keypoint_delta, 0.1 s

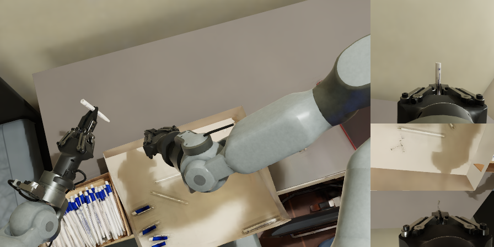R -95 1099 279, -43 80 43, -84 -17 -52, 3. L -213 1035 315, 37 4 93, 81 -50 -31, 9. Camera 1248, 0 96 26, 100 0 0

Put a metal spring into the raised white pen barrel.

R495474507470480505480480507 L500500500493504503508495497
